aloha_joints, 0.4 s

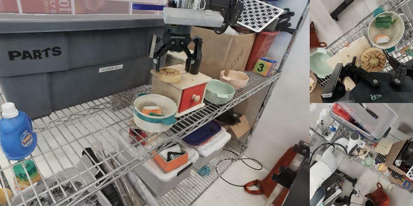R joints -3 48 1 -80 -2 127 30, 725 -37 137, -3 0 -100, 53 85 -1, 88. Camera 357 382 353, 61 -60 -51, -65 -75 10
[-0.061, 0.844, 0.012, -1.398, -0.029, 2.218, 0.523, 1.00]

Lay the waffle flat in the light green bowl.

[-0.060, 0.892, 0.009, -1.356, -0.031, 2.243, 0.525, 1.00]
